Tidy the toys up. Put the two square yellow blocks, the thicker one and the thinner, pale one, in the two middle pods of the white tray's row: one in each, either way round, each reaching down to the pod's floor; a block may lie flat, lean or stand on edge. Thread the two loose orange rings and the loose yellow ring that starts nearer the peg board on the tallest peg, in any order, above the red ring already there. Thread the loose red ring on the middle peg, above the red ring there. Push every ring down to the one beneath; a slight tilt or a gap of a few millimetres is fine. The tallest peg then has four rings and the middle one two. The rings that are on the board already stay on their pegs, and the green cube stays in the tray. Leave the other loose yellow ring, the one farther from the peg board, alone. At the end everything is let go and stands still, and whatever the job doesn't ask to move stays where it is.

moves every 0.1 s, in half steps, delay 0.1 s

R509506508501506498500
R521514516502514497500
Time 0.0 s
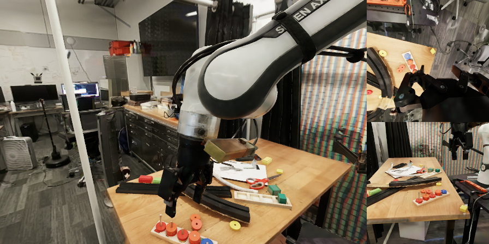C515 R500573334484597484434477429082e613464301

R540526534503528495494
R557536550506538494494
R549526544507530495500
R554526547508534493500
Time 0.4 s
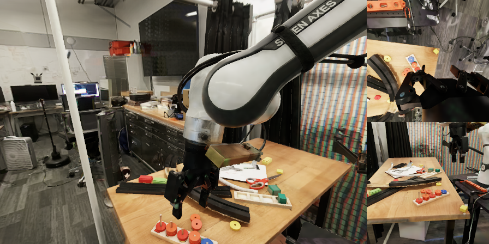C515 R505577338485598485425478437076e613464300

R560526548508538493500
R551520540510532494500
R557526546510536494492
R562530549511540493492
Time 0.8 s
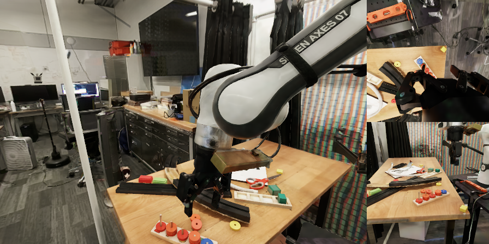C515 R512582344486598489415482450075e614464299

R553524541510534494494
R558526547509536492500
R561528551509540492500
R552522543508532493500
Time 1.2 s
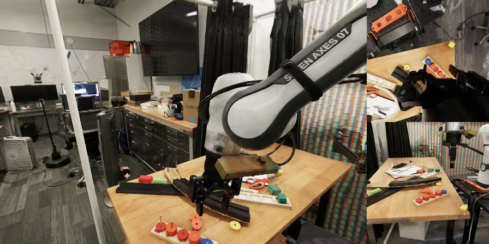C515 R519587350488599493407487466068e614464297

R557526546510536494492
R561530551511540493492
R552524543508532493494
R557528546509534492500
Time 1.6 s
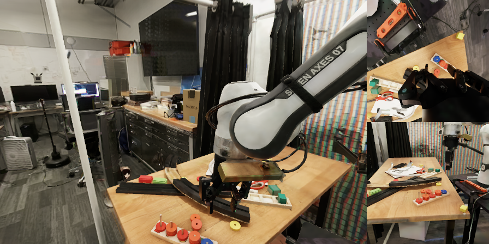C515 R526591355490600497402490481059e613465296

R559530550509538492500
R550526542508532493500
R552532546507536492500
R557538550508540491500
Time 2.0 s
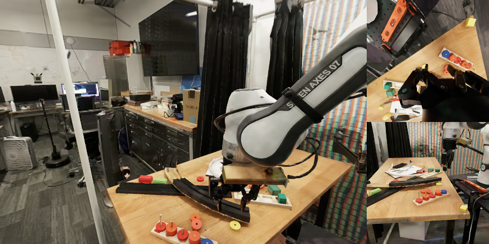C515 R535596362494600502400494500059e611465295

R545532542507532492500
R543544542507534492500
R539554545505538491500
R526568543505530491500
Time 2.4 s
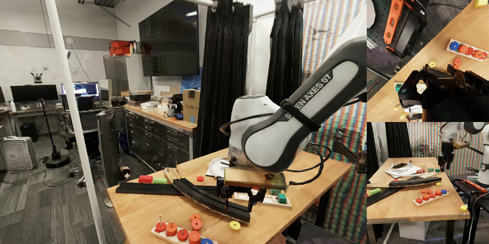C515 R542601368498600505402497518059e607464297

R513572537503518495500
R500570528499508497500
R494562522
R491552520
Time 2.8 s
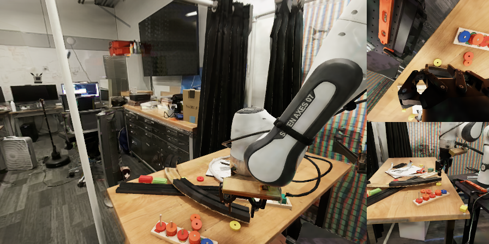C515 R546609372502600508404500527059e600464305

R489536519
R486528517
R486522517
R487520515
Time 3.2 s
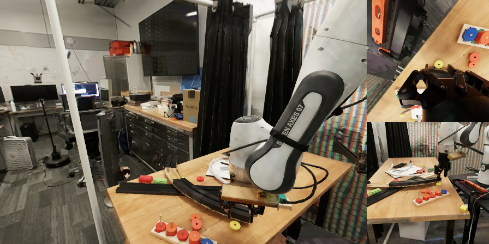C515 R546616374502600506404500527059e596464314

R487522515
R488522514
R488522514
R489516512
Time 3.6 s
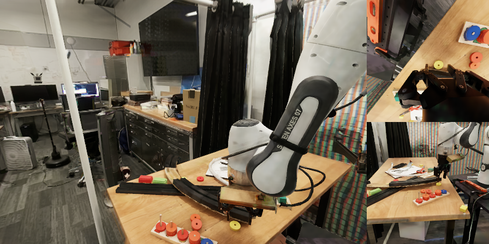C515 R545618374502600507404500527059e594465318

R489510512
R490506510
R491502511
R492502509
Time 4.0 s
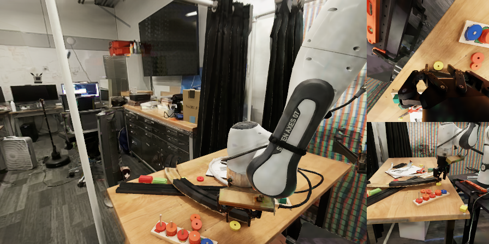C515 R545620375502600506404500528059e593465321

R492500509
R493502508
R496502507
R498502503
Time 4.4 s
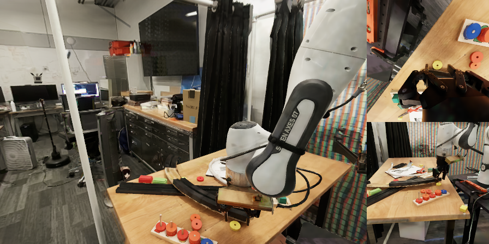C515 R544620376502600507404500528059e593465322

hold
hold
hold
hold
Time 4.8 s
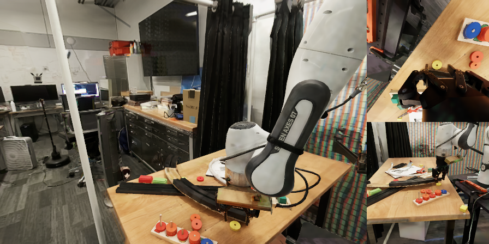C515 R544620376502600506404500528059e593466323

hold
R499502502497510501500
R498506503494518503500
R497506505491526504500
R497506505486530504500
R498510503489524503500
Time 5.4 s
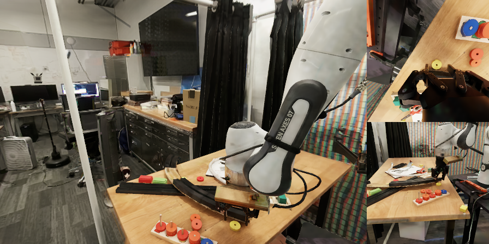C515 R543620377501600505406499535059e593466324

R499514502490514501500
R501514498493508501500
R501516498494506499500
R500518500496504500500
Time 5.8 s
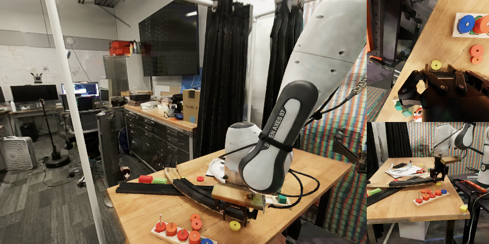C515 R543622377500600502409499542059e592466327

R499516502
R501518503
R501520503
R501516503
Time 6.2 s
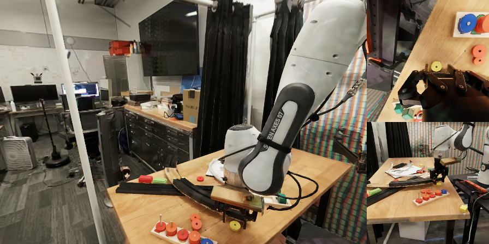C515 R543624377500600501409500543059e591467329

R502512501
R503508499
R503506499
hold
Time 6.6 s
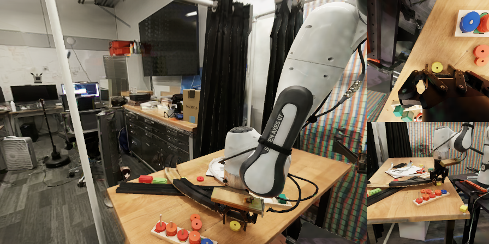C515 R543626377500600500410500543059e591468332

hold
hold
hold
hold
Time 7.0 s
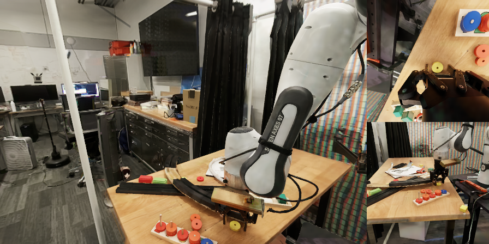C515 R543626377500600500410500543059e591468332

R498500499500500500460
R498500499500500500460
R498498499500500500460
R498498499500500500460
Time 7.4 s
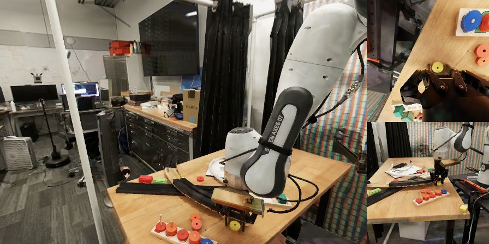C515 R543626377500600500410500543042e591468332

R500498500500500500463
R500498500500500500465
R500498500500500500465
R491496492500500500465
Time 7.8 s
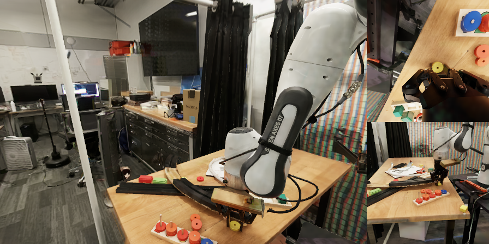C515 R543626377500600500410500543035e591468332

R481494485
R478472483
R478450483
R483408486
R491370488
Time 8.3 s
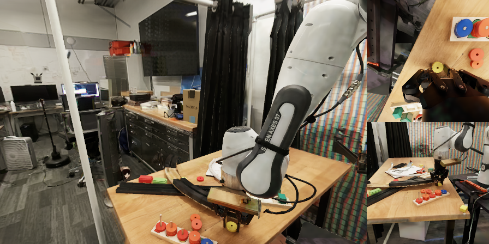C515 R539624375499600499410499544035e591467328

R484370491502486497490
R474382490504474498490
R465420489501462498490
R459454488499454497490
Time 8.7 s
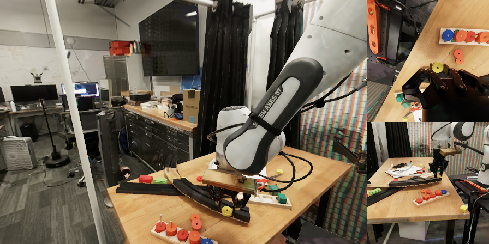C515 R535608375499600501408499538035e595464314

R452480491497448498490
R446494495495446497490
R442502497495444497490
R438506500496442495490
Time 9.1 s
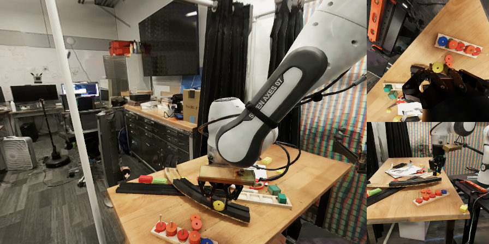C515 R527603374498600502401498515035e596464311

R436506500496442495490
R435506502496442495490
R435506502496442495490
R435504502496442495490
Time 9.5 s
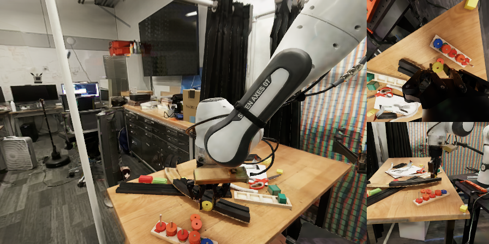C515 R519603374498600502400498491035e593465316

R435504502496442495490
R434504504496442495490
R434504504496442495490
R434504504496442495490
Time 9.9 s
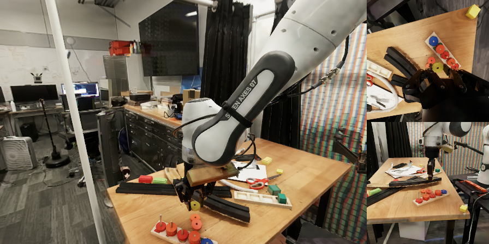C515 R509603375498600502406499465035e589466322

R434504504498440496490
R431502505498440496490
R431502505498442495490
R431502505498442495490
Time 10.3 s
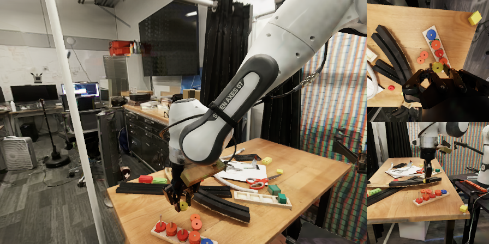C515 R498603375498600501422499438035e584469328

R438504504498446496490
R445506503498452496490
R456510505498464496490
R461512503498476496490
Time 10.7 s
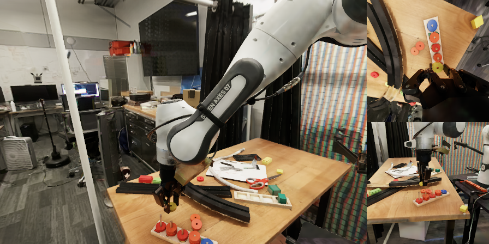C515 R489604375498600501439500421035e580472334

R467514502498484496490
R471516502498490496490
R477514503498492496490
R484510505500494496490
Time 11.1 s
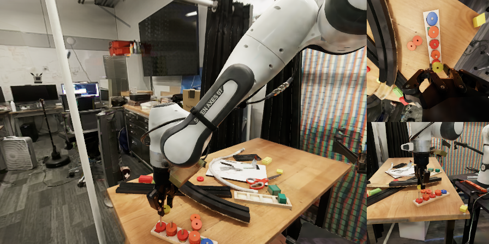C515 R484606375498600500444499417035e577474337

R488508505500496496490
R488508505
R488508505
R488508505
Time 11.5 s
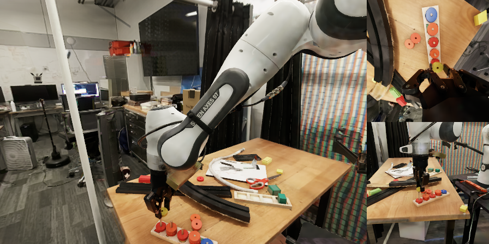C515 R482608375498600500445499416035e575476339

R490504506
R494500506
R496498507
R499496506
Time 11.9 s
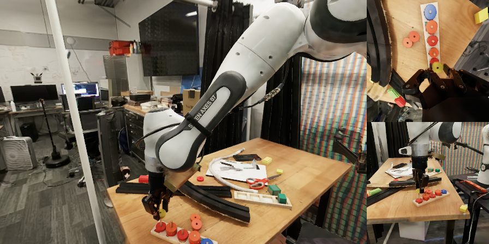C515 R481609374499600499445499416035e574477340

R501496507
R502496505
R500496504
hold
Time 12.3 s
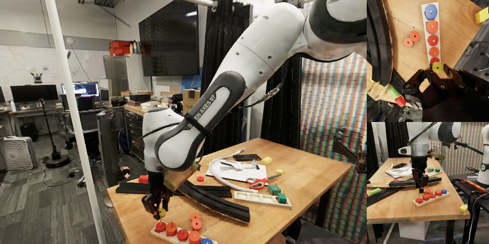C515 R481609375499600500445500416035e573477340

hold
hold
hold
hold
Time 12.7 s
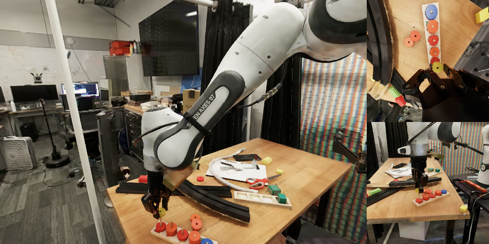C515 R481609375500600500445500416035e573477341

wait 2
R503502499
R504504500
R504506500
R503508499
R500508500
R498508499
R493506501
R490508501
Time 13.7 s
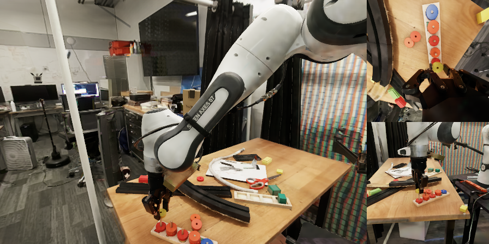C515 R481610375501600500445500416035e573478341

R489506503
R489506503
R491506504
R492506502
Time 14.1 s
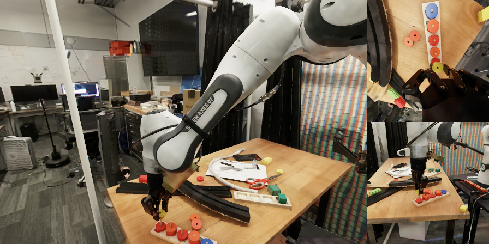C515 R481611376501600500445500416035e572478342

R495510502
R497514501
R497516501
R497518501
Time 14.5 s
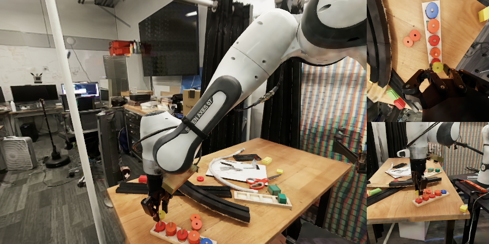C515 R481612376502600500445501416035e571479342

R495520502
R493518501
R490518501
R490520501
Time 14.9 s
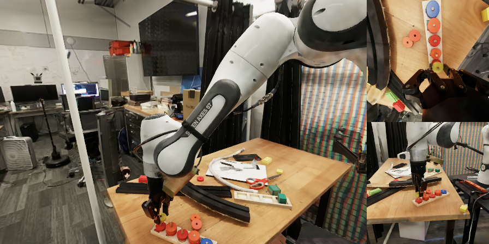C515 R481615376502600500445501416035e571480343

R489518503
R489518503
R487518502
R487516502
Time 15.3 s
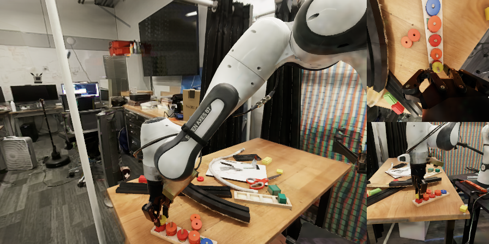C515 R481617376502600500445501416035e570481344

R489518503
R490520501
R490518501
R490518501
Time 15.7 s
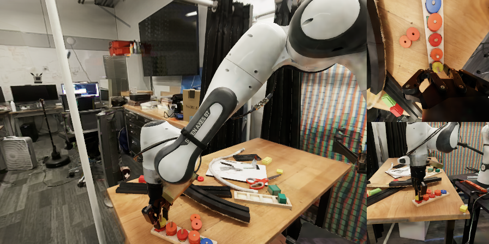C515 R481620376502600500445501416035e568482345

R490518501
R493522501
R493528501
R493526501
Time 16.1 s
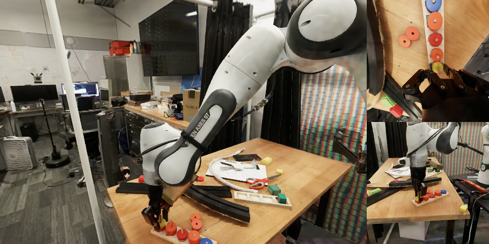C515 R481620376502600500446502416035e568483345

R500500500500500500490
hold
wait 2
R500500500500500500519
R500500500500500500519
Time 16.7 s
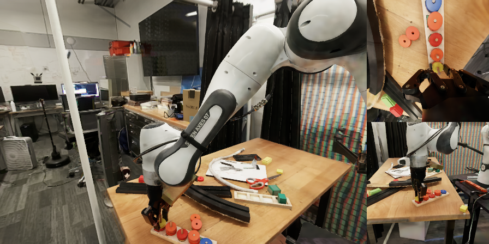C515 R480620376503600501446502416035e568483345

R500500500500500500519
R500500500500500500512
hold
hold
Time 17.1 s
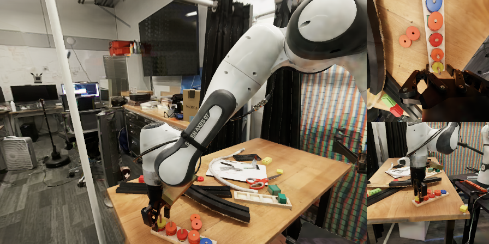C515 R481621376503600501446502416054e568483345

hold
R498478499
R498458499
R509422496
R521388491499502502500
R536396488502514504500
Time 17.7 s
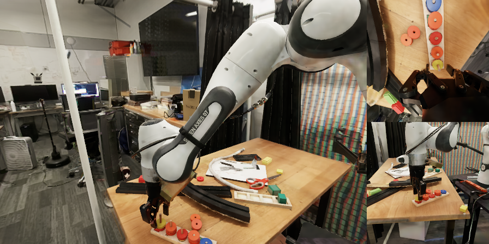C515 R480616377503600501445503417054e569481344

R553416488508528507500
R574452482511538509500
R586478478513546510500
R590490480515548511500
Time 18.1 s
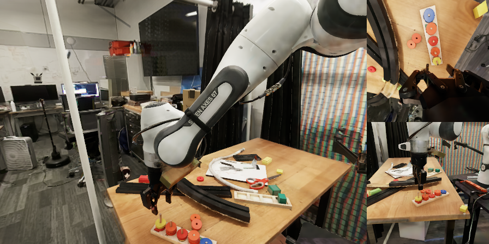C515 R483605377501600505435504424054e575475336

R590492482516550512500
R591490485518548513500
R589490484519548511500
R590488482521548512505
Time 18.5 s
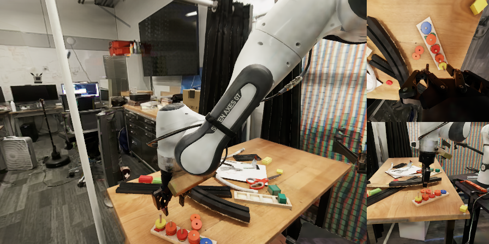C515 R493605375499599511418505443054e580470329

R589488481521548512505
R583492483520548514500
R581494484518548513500
R573502489518546513500
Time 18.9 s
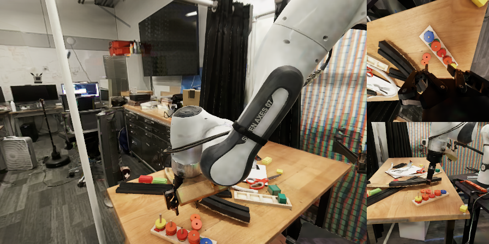C515 R503605374499598521406506466059e585467323

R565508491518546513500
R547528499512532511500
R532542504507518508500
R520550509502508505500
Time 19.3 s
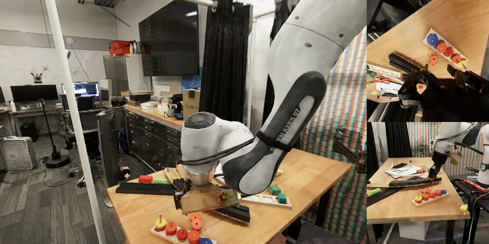C515 R510607374500596529401504487059e588466321

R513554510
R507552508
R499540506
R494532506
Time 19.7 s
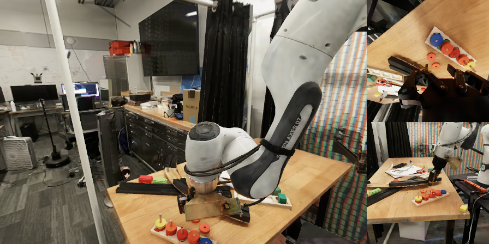C515 R513612375500595531401504489059e586467325

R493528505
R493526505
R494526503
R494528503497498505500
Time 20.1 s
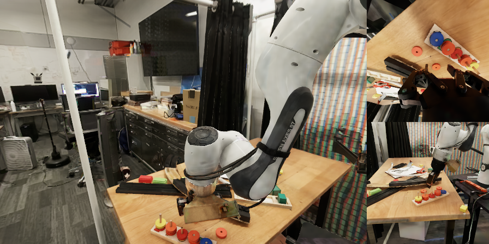C515 R512616377500595531401504490059e583469329

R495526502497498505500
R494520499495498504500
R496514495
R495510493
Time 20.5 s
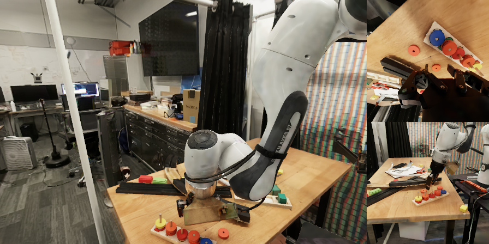C515 R512618378500595531401503490059e582470331

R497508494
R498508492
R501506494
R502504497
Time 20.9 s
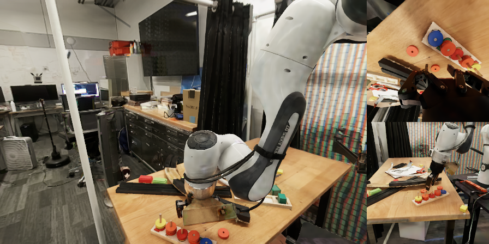C515 R511619378499595530401502489059e581471332

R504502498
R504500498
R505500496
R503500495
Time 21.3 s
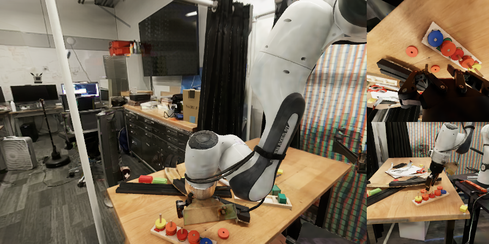C515 R511619378498596529401501489059e581471332

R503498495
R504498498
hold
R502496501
